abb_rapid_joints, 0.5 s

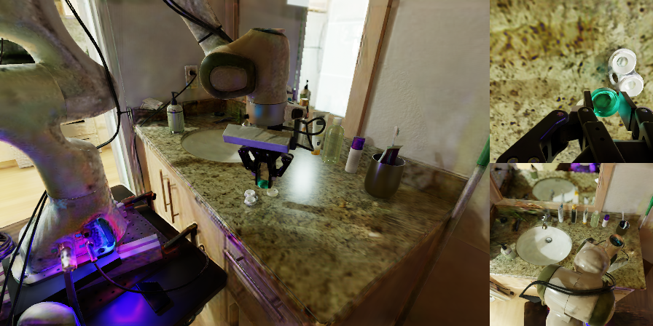R joints -78 -7 43 -153 16 150 -68, 346 -244 59, 7 2 -100, -32 95 0, 32. Camera -90 -573 384, 66 60 -45, 68 -73 2
MoveAbsJ [-77.9,-6.9,43.4,-153.4,16.5,150.1,-68.2], vmax, fine, tool0;
g_MoveTo 31.6;

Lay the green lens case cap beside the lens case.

MoveAbsJ [-81.9,6.9,41.3,-149.8,-2.5,157.4,-57.9], vmax, fine, tool0;
g_MoveTo 0.0;
